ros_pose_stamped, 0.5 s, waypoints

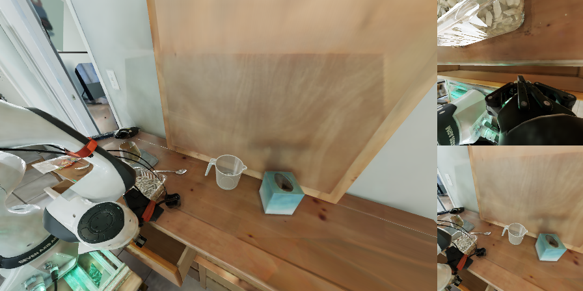R 158 -197 -57, 16 37 -92, 6 -93 -36, 1. Camera 77 -567 536, 75 34 -57, 45 -89 5
pose: {position: {x: 0.1580, y: -0.1969, z: -0.0572}, orientation: {x: -0.979, y: -0.016, z: -0.086, w: 0.187}}
gripper: {position: 0.0008}

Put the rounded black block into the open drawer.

pose: {position: {x: 0.1685, y: -0.2341, z: 0.0334}, orientation: {x: -0.971, y: -0.137, z: -0.072, w: 0.181}}
gripper: {position: 0.0158}
